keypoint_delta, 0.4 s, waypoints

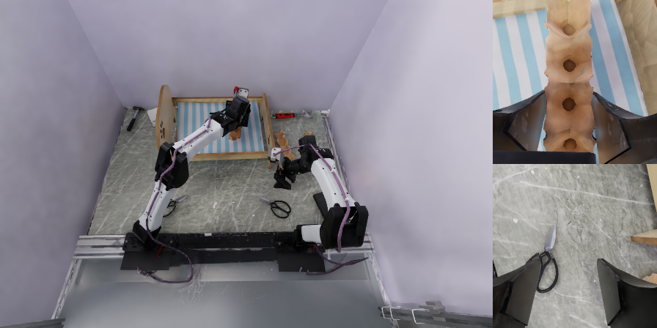R 176 826 425, -69 72 11, 18 1 98, 66. L 11 799 722, 13 52 84, 99 1 -15, 51. Camera 974, 5 86 51, 100 -6 0

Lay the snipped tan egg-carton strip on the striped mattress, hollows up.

R500500500501500505499500496 L501528506476508504483518482
